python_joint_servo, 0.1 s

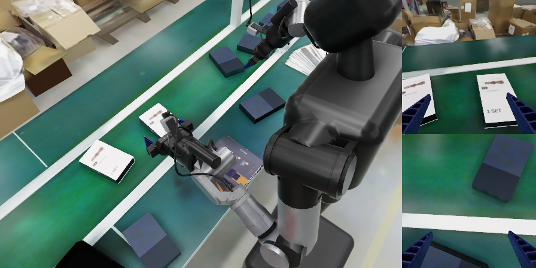R joints -17 -51 0 -125 -48 89 -61, 408 -296 159, 53 10 -84, 7 -100 -7, 103. L joints 11 11 0 -132 18 39 95, 443 220 195, 95 -15 -26, -16 -99 0, 103. Camera -26 560 977, 36 -44 -82, -77 -64 0
right.servo_j([-0.291, -0.883, -0.006, -2.180, -0.831, 1.547, -1.068])
right.gripper.move(0.103)
left.servo_j([0.194, 0.198, 0.007, -2.311, 0.307, 0.676, 1.659])
left.gripper.move(0.103)

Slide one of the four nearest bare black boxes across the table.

right.servo_j([-0.405, -0.856, 0.078, -2.092, -0.848, 1.673, -0.982])
